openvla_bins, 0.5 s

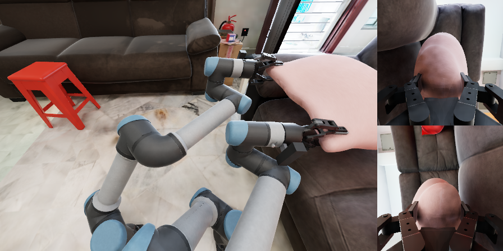R 421 36 420, 100 5 -4, 0 61 79, 60. L 373 -232 610, 100 6 4, 7 -63 -77, 55. Camera 914, -1 -68 -74

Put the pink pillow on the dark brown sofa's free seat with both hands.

142 136 137 128 140 125 72 146 138 139 126 139 124 49
